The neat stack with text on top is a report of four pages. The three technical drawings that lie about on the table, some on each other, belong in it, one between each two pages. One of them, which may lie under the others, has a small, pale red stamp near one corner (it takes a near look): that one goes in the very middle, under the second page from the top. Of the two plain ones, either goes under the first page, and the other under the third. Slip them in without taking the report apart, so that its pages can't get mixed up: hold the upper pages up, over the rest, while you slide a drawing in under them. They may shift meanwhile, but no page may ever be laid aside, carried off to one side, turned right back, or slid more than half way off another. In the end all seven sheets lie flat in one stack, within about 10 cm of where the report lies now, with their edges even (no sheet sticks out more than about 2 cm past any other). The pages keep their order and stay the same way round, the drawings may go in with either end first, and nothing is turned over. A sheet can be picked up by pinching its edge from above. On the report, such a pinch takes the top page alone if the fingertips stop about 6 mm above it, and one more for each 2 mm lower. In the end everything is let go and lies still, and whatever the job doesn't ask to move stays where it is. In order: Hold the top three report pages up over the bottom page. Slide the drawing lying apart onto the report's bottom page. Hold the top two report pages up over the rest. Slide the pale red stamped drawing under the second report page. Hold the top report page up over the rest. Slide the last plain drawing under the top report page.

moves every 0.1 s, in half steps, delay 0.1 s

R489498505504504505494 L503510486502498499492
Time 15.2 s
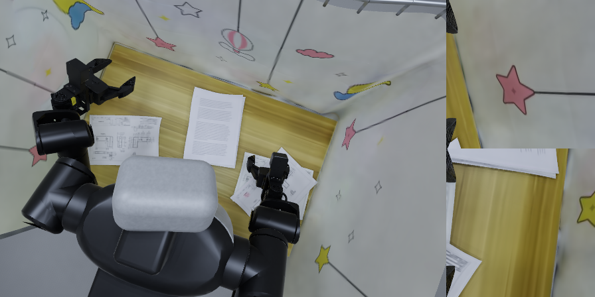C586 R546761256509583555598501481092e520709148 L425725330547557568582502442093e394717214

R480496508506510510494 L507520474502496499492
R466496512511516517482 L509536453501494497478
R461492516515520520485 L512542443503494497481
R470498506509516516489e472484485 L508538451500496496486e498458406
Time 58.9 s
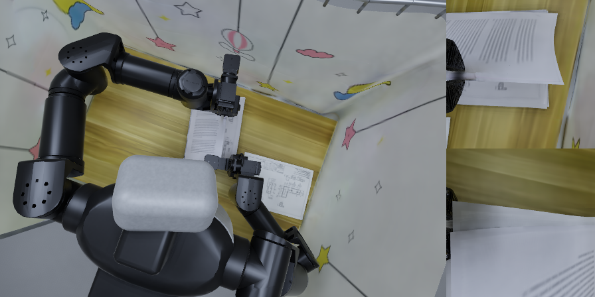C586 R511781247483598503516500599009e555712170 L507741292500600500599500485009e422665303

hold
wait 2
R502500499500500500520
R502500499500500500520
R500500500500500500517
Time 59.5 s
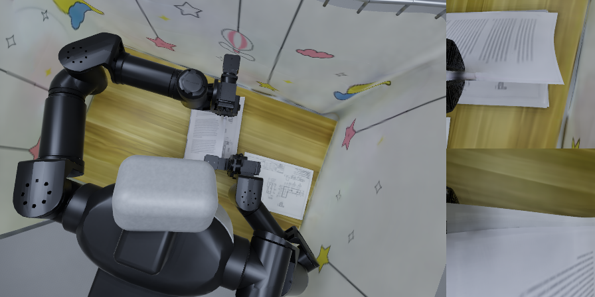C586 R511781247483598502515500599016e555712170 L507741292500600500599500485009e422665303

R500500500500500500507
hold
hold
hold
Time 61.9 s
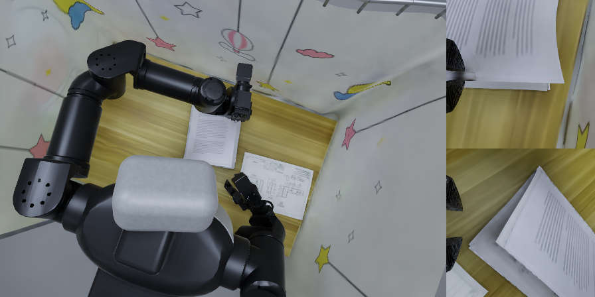C586 R511769235466584542584508554031e528690129 L518756291501600501599499484009e435668300

R499498487502526510500 L519570492
R498498490502524510500e471468482 L517564493
R497500488499526509500e480466482 L507566495
R499498487499528509500 L503572497
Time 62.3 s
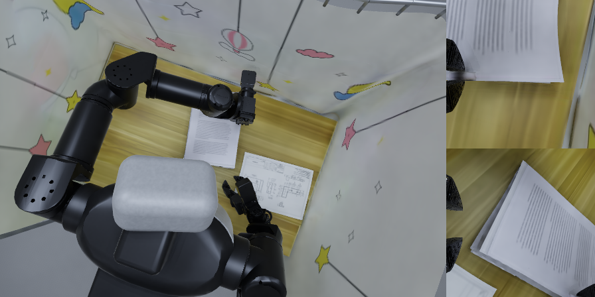C586 R510768234468581550592513538032e518684125 L522769290501600500599499485009e440676295

R495496489501522508500 L498560496e512540476
R499500487499526509500e480466487 L497536497e504530483
R498500486498534512500e480462487 L500518496
R499500481496534512500 L502508499500500500527
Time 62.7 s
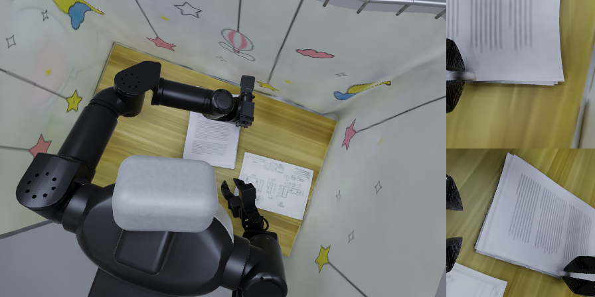C586 R510768233473578556596520519032e511678123 L521779290500600500599500485009e442682292

R500500483496536510500 L502502499500500500527
R504502483493538509500 L502500499500500500523
R502504484491538510500e471474499 L501500497500500500509
R505504485486536508500e495488498
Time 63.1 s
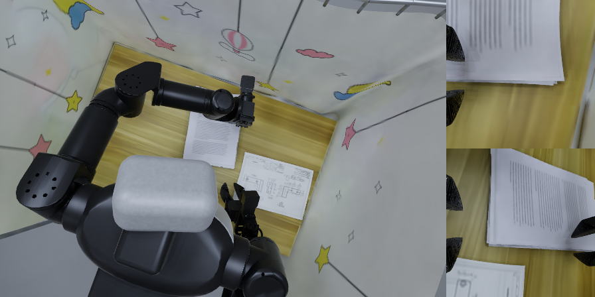C586 R510768230483579559596527493032e501671123 L522779290500600500599500485033e442682292

R504502483483532507500 L501498497
R510500492481530506500
R513506488476528505500e511538511
R522504495477524501500e522558517
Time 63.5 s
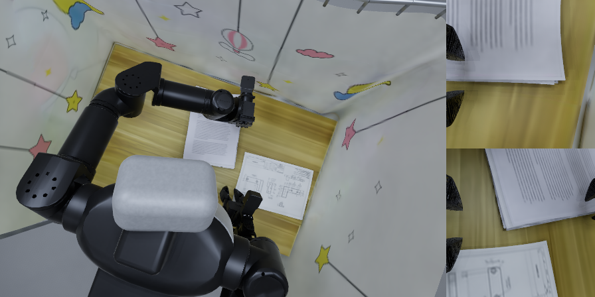C586 R511770225491587549589528466032e500672124 L522779290500600500599500485034e442682292

R527508491473522498500
R529512491470516495500
R528518489467508494500e538598551
R526524489475492491500
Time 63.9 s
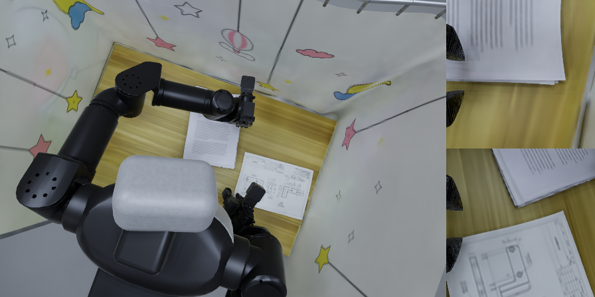C586 R514772221497596529584518448032e504685130 L522779290500600500599500485034e442682292

R518524491481482490500
R509516496487486494500e525542531
R504514498492486497500e539528517
R503516492493482494500
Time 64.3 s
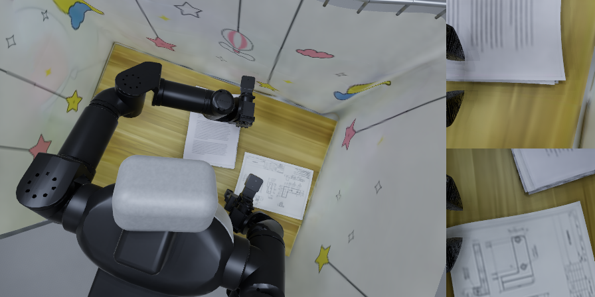C586 R516776218500599516589507455032e509698138 L522779290500600500599500485034e442682292

R497512493494482496500
R498508494495486498500
R499506498495490498500e543510504
R499508498497490497500e554508500
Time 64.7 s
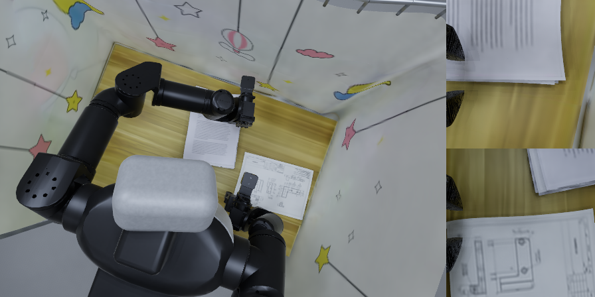C586 R517778217502599512594503465032e513701140 L522779290500600500599500485034e442682292

R497512493495488498500
R496508495495488498500
R497504499497494499500e532506504
Re533498495
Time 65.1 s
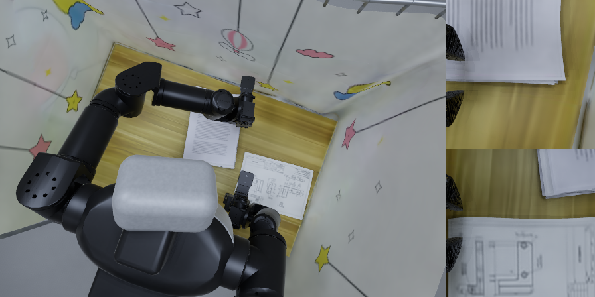C586 R516780216503600509596500472032e519703141 L522779290500600500599500485034e442682292

hold
hold
hold
hold
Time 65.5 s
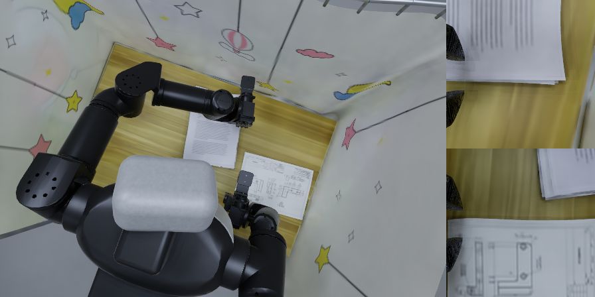C586 R516780216503600509596500472032e523703140 L522779290500600500599500485034e442682292

hold
R498504501 L500504500
R498508501 L501508502
R498510501e543494493 L501510502
R498508501e553492493 L498508501
R497508497 L497508499
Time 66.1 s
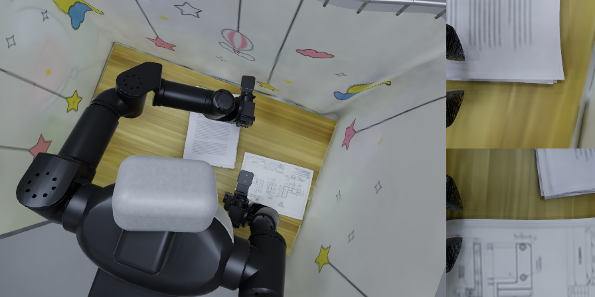C586 R516781216503600509596500471032e526702140 L522780290500600500599500485034e442682291

R495508498 L497510499
R496510500e536494498 L498512501
R497508499e543494500 L500510500
R499504498 L500510500
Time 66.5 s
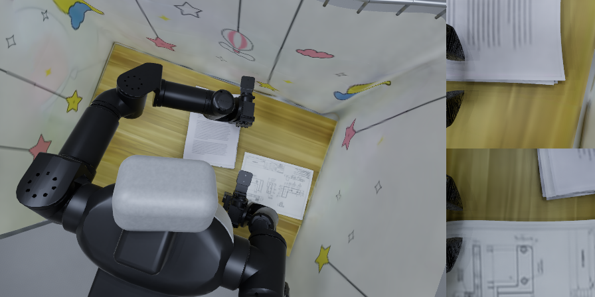C586 R516783216503600509596500472032e532701140 L522781290500600500599500485034e443683291

L499510498
L497512499
L497514499
Re515496500 L497514499
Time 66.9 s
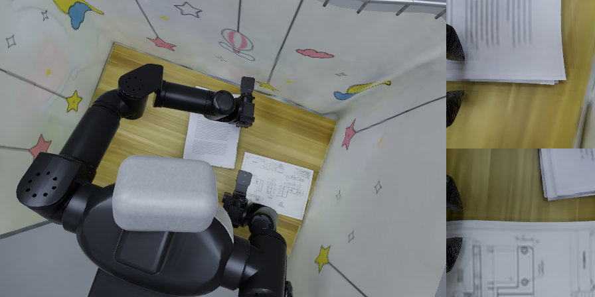C586 R515783216503600508596500472032e535701140 L522783290500600500599500485034e443683291

L500500500
L500500500
hold
hold
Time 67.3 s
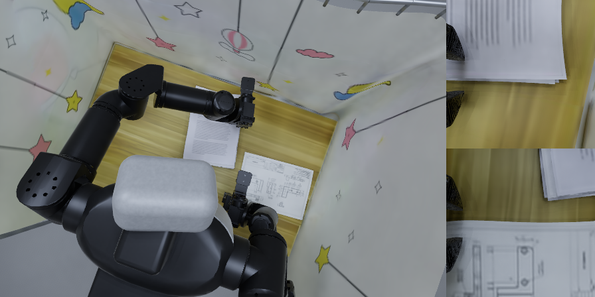C586 R515783216503600509596500472032e537701140 L522783290500600500599500485035e443683290

hold
L498498501
R500502500 L498494501
L497490499
R500504500 L496488502
R502504499501502502500 L497488503
L499494503500500500476
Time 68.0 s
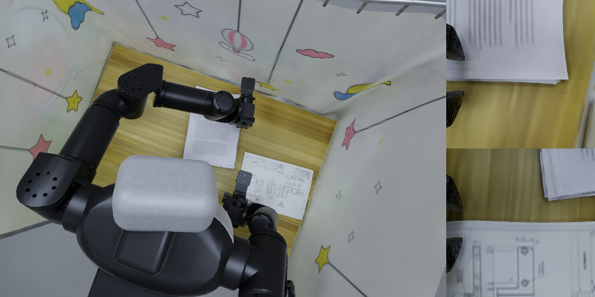C586 R515784216502600509596500472032e537701140 L522781289500600500599500484035e443683291

R504502498 L499498503500500500476
L499500503500500500482
L499500503500500500493
hold
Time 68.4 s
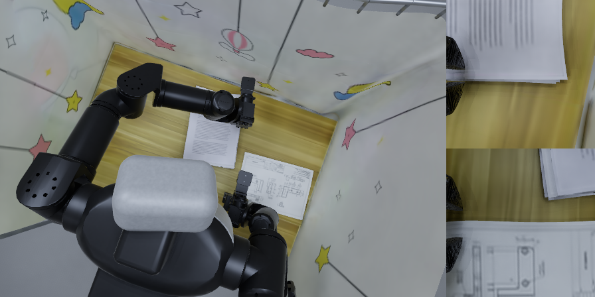C586 R515784216502600509596501472032e537701140 L522781289500600500599500484013e443683291

hold
hold
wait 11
L500500500500500500489
L500500500500500500489
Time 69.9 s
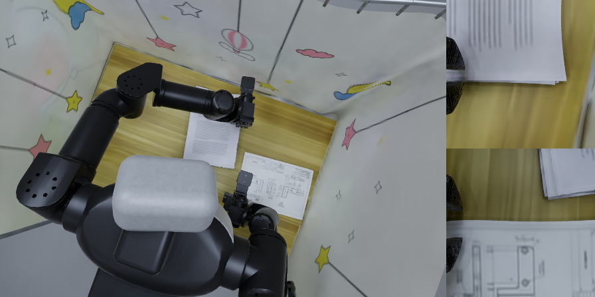C586 R515784216502600509596501472032e537701140 L522781290500600500599500484010e443683291

L500500500500500500492
L500500500500500500492
L500500500500500500492
L500484500
L502466499
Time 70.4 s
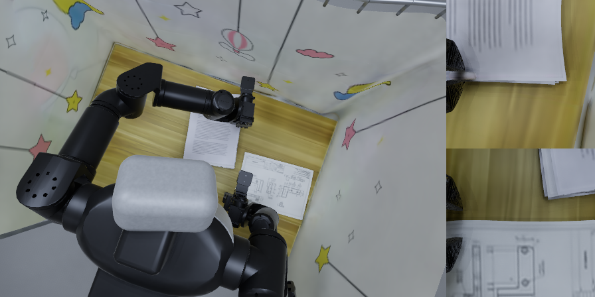C586 R515784216502600509596501471032e537701140 L522780290500600500599500484009e442682292

L503432501
L500410500
L491396504
L478396505
